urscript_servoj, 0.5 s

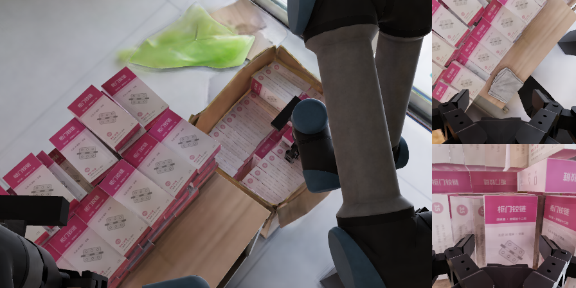R joints -211 -16 133 -214 -100 -38, 357 -356 226, 2 -21 -98, 10 -97 21, 85. L joints -204 -117 116 -88 -90 18, 324 251 820, -3 1 -100, -67 -74 1, 85. Camera 157 132 1462, 27 -23 -94, -65 -76 0
servoj([-3.6818, -0.2824, 2.3226, -3.7390, -1.7425, -0.6560]) # right
rq_move(1) # right
servoj([-3.5628, -2.0344, 2.0283, -1.5357, -1.5741, 0.3138]) # left
rq_move(0) # left

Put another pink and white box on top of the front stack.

servoj([-3.7191, -0.2929, 2.3190, -3.6875, -1.6800, -0.6879]) # right
rq_move(16) # right
